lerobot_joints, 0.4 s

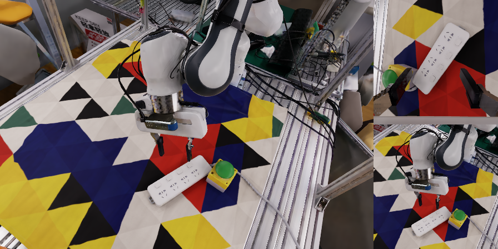R joints -8 10 9 -137 53 153 -9, 543 45 135, 25 40 -88, 19 -91 -36, 79. Camera 824 173 691, -56 -22 -80, -50 86 12
{"j1.pos": -7.6, "j2.pos": 9.7, "j3.pos": 8.8, "j4.pos": -136.6, "j5.pos": 52.7, "j6.pos": 152.6, "j7.pos": -9.1, "grip.pos": 98}

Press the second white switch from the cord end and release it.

{"j1.pos": -7.5, "j2.pos": 6.7, "j3.pos": 8.1, "j4.pos": -138.7, "j5.pos": 48.6, "j6.pos": 149.8, "j7.pos": -5.2, "grip.pos": 100}
